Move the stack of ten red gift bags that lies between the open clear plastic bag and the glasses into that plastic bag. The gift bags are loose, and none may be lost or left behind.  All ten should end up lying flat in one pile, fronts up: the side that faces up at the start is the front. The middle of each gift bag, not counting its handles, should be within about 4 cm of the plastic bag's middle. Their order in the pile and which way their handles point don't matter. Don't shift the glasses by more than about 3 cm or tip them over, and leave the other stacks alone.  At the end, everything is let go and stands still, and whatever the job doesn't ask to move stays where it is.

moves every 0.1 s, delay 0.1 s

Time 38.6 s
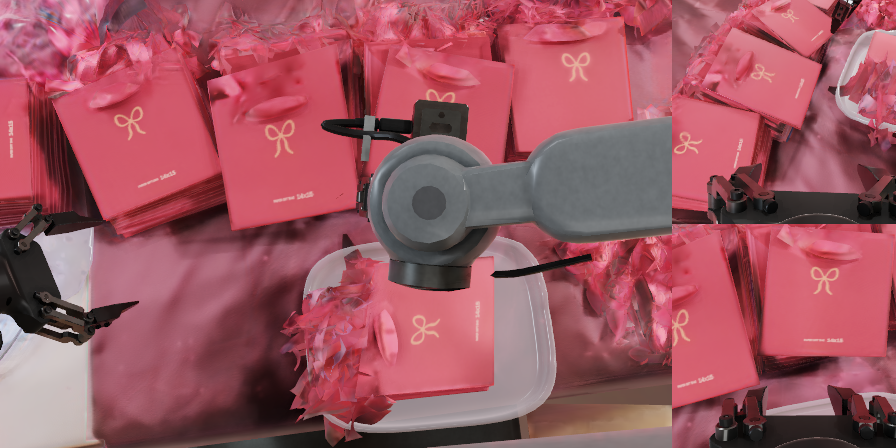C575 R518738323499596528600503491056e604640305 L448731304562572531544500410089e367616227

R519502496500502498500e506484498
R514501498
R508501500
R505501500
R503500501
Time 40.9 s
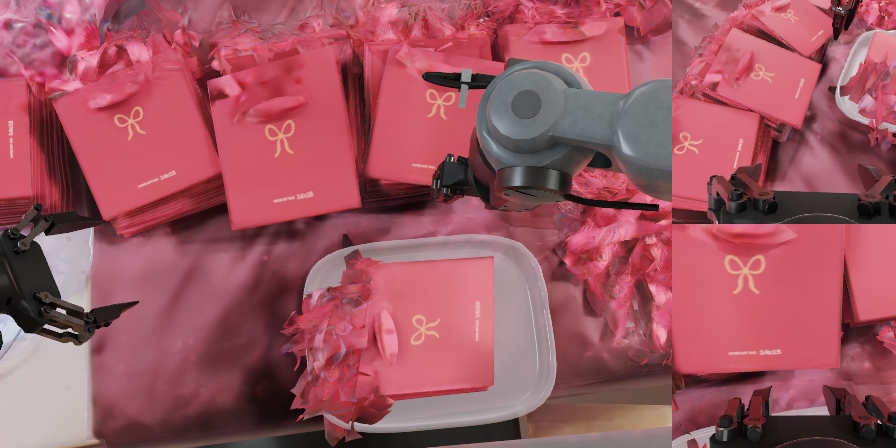C575 R535756327493599508599508488047e618642294 L448731304562572531544500410089e367616227

R498504505
R498501506
R499500506500498500500e500507498
R499499506500496500500e500508498
R499500505500495500500
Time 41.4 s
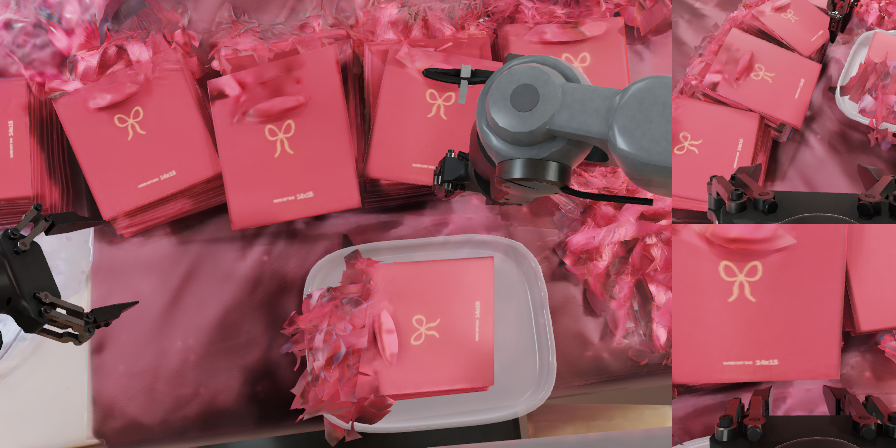C575 R535757329493599508599508490047e617644295 L448731304562572531544500410089e367616227

R501499506500495499500
R500499507500495499500
R499498508501494499500
R499499507501494499500
R499499507500494499500
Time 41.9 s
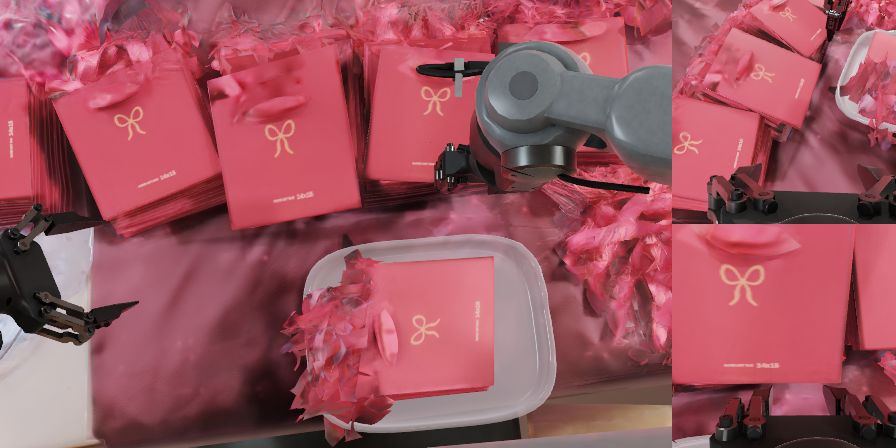C575 R535757332494600507600506500047e616645295 L448731304562572531544500410089e367616227

R499499507500495499500e497504502
R499499508501495499500e497504502
R498499506500496499500
R498499505500496500500
R498499505501497500500
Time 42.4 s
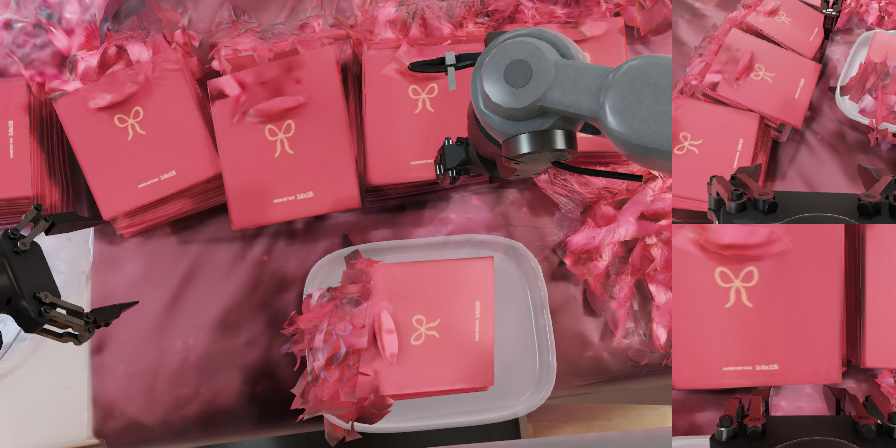C575 R536757334496600506600504509047e615645296 L448731304562572531544500410089e367616227

R499499504501498500500
R499500502
R499500502
hold
hold
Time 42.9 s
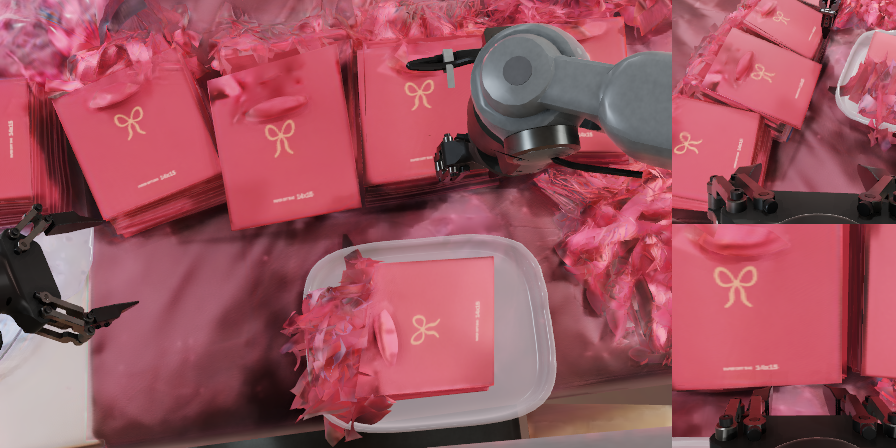C575 R536756335496600507599503512047e615645296 L448731304562572531544500410089e367616227

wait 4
R500498494
R501497489
R496486483
R491476480499500499500
R478475483500499499515
R470479489501498499515
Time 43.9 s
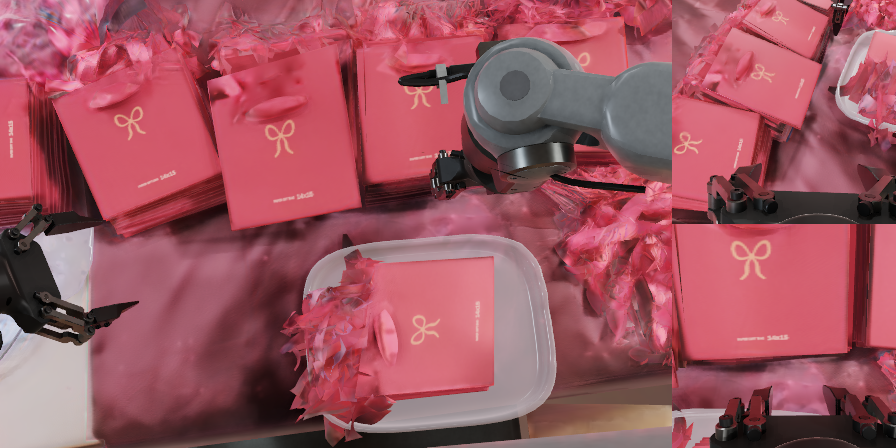C575 R533751329497600506599502512049e615643297 L448731304562572531544500410089e367616227

R467484489500497499511
R465488491
R462491492501498499500
R460493492501497498500
R470495494
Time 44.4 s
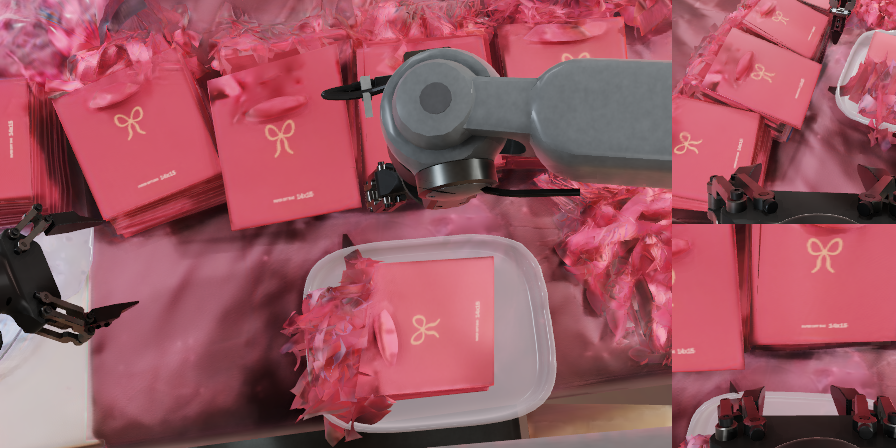C575 R518745324500600507599499514061e604643305 L448731304562572531544500410089e367616227

R470497495e471497516
R467500496500499499500e466498517
R461501495500497498500
R471501495
R472506494500498499500
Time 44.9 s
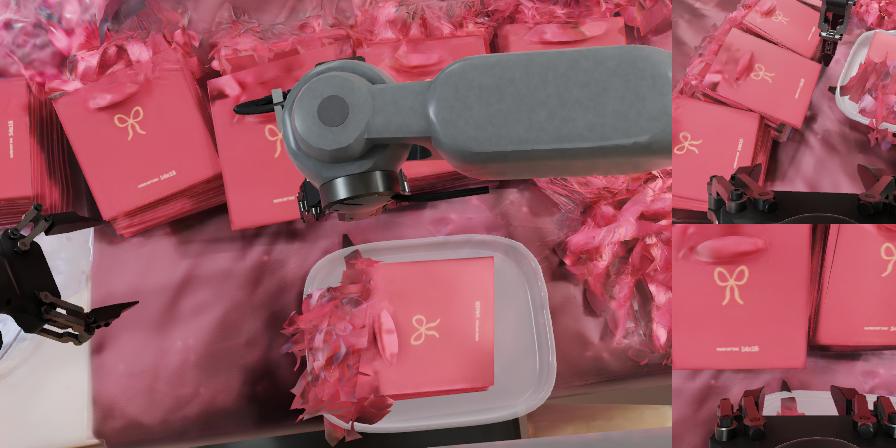C575 R502744321502600507598497518061e587643312 L448731304562572531544500410089e367616227

R469510494
R471510493500499499500
R478514494
R483519496
R489521495
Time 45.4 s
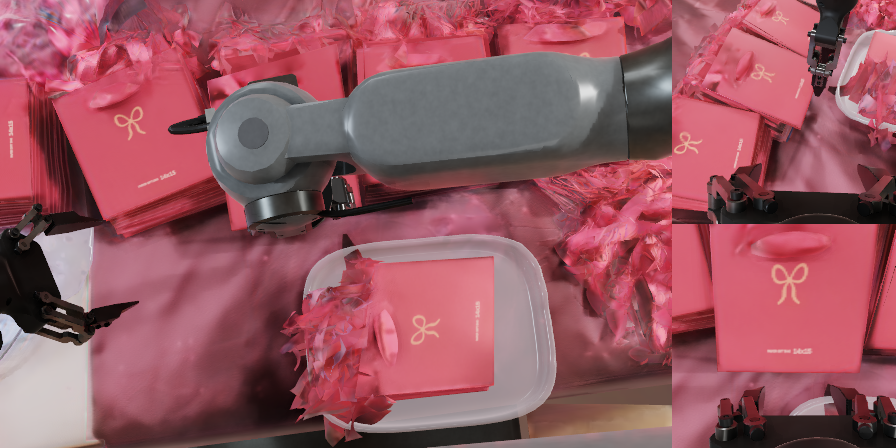C575 R490749320503600508598496519061e575647315 L448731304562572531544500410089e367616227

R494519495
R498515498
R499512501e498513497
R500506503e500511497
R499501503
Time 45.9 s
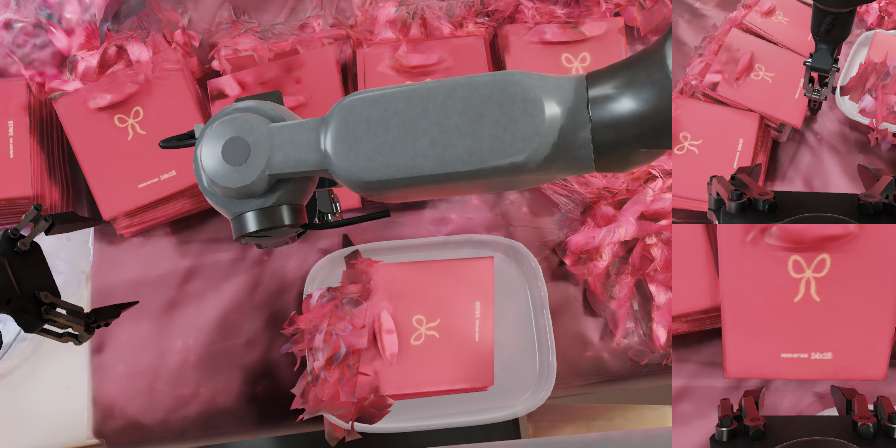C575 R488756320503600508598496519061e571652315 L448731304562572531544500410089e367616227

R499499505
R499499506499501502500
R498499505499502503500
R500499506499503503500
R501500506499502503500
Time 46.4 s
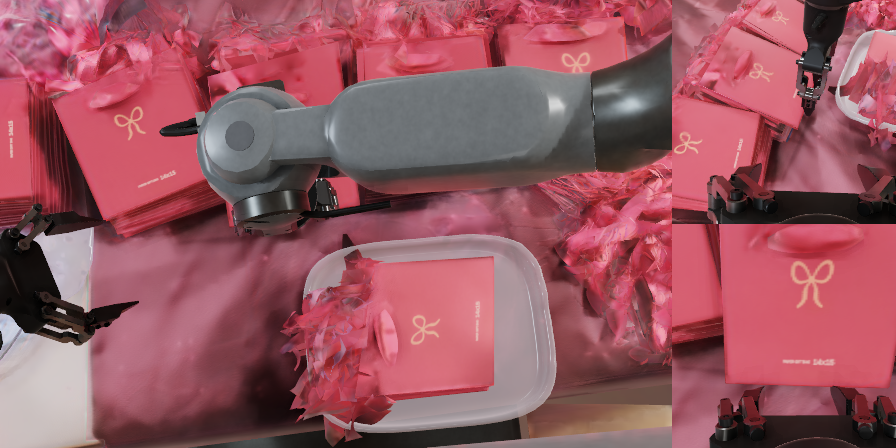C575 R486756322500600507598498518061e572653314 L448731304562572531544500410089e367616227

R501500506499502503500e510508496
R501500506500502502500e509509496
R501501504499502502500
R501500503
R502500503499502501500
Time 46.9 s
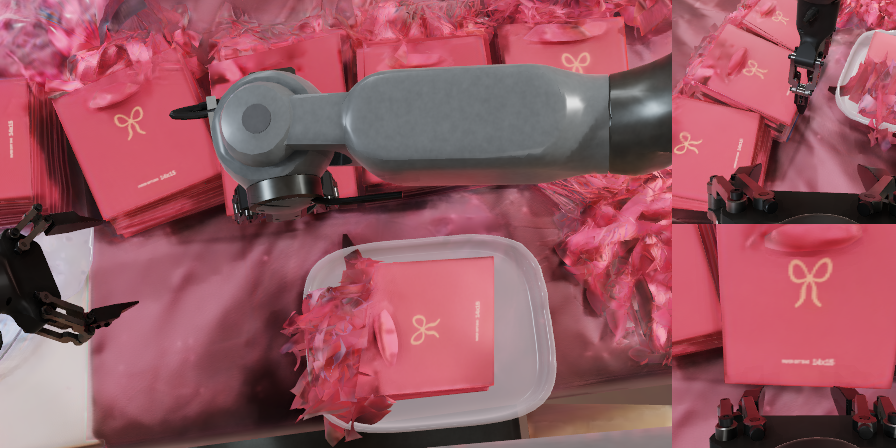C575 R486756324496600506599503516061e575655313 L448731304562572531544500410089e367616227

R501500502
hold
hold
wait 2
R502498494
R502495489
